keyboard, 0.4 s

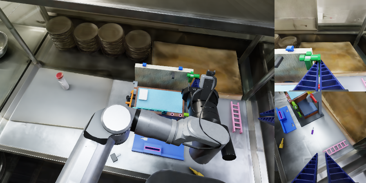R 448 635 272, -50 79 36, 58 0 81, 20. L 229 602 411, 12 23 97, 99 0 -13, 6. Camera 851, 0 86 51, 100 0 0

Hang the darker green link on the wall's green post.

L> d1 f4 x6
